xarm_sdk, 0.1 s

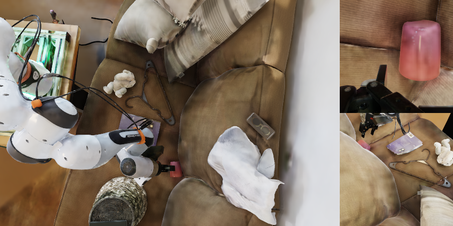R 603 -340 226, 44 -6 -90, 89 14 43, 78. Camera 612 -225 1406, -2 15 -99, 100 10 0
arm.set_servo_cartesian([602.7, -340.1, 226.1, 154.6, 6.3, 95.6])
arm.set_gripper_position(757)

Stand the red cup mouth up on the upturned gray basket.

arm.set_servo_cartesian([614.8, -342.3, 222.0, 154.4, 6.4, 96.3])
arm.set_gripper_position(750)
